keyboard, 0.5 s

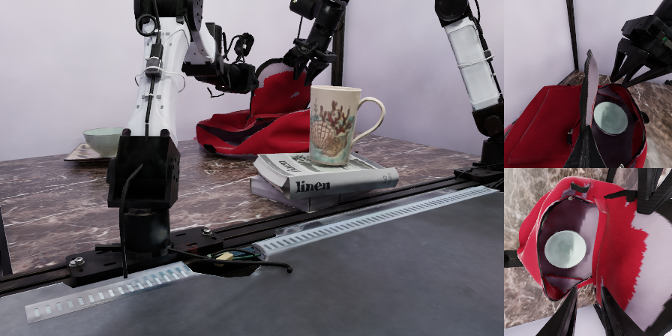R 132 69 1201, -34 90 26, -72 -43 55, 33. L 6 79 1168, 61 23 76, 78 0 -63, 1. Camera 269, 0 25 97, 100 1 0

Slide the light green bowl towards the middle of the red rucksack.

R> a21 f27 w6 k3 e5 j4 x21 L> d1 f1 k4 e1 l5 x1
